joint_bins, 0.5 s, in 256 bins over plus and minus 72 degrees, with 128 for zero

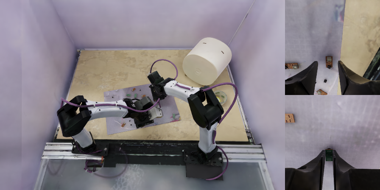R joints 39 113 76 -30 6 18, 328 -47 27, 36 16 -92, 34 -94 -3, 13. L joints -57 95 53 -28 5 14, 165 32 27, 10 -34 -94, -95 -31 1, 37. Camera -139 -23 915, 48 7 -87, 8 -100 -3

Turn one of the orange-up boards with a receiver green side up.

128 128 128 128 128 128 0 128 128 128 128 128 128 111
